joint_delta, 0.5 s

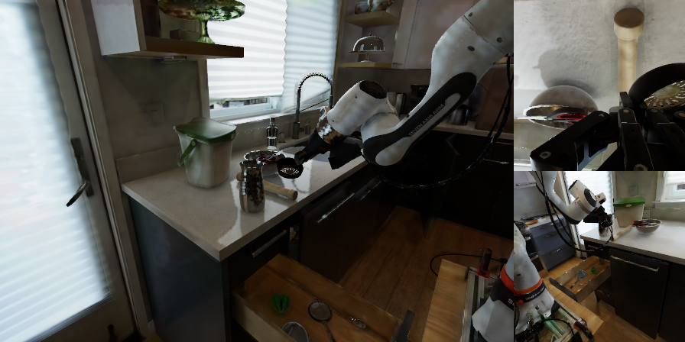R joints -21 -5 11 -142 -52 180 46, 600 -33 141, 65 -12 -75, 10 99 -7, 8. Camera 170 666 428, 62 -70 -36, -75 -66 1

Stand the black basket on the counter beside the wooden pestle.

R568489425482814449166493
